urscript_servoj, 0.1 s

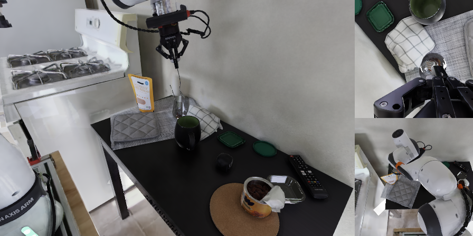R joints -6 10 27 -109 -22 116 -16, 582 145 284, 9 -23 -97, -72 66 -22, 3. Camera 112 -426 507, 54 65 -54, 77 -64 0
servoj([-0.1121, 0.1793, 0.4790, -1.9034, -0.3926, 2.0324, -0.2871])
rq_move(246)

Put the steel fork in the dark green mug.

servoj([-0.2753, -0.0427, 0.4068, -2.1536, -0.0955, 2.1507, -0.7242])
rq_move(255)
